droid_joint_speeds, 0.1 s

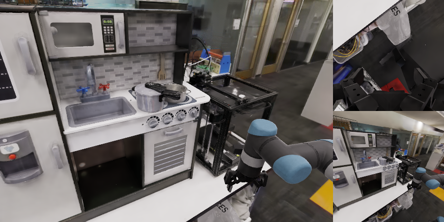R joints -205 -116 116 -90 -90 17, 334 -7 309, 1 -1 -100, -67 -74 0, 85. Camera 143 555 920, 66 -57 -48, -63 -77 4

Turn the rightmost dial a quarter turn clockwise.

[0.11, -0.26, 0.10, -0.80, 0.06, -0.26, 0.00]
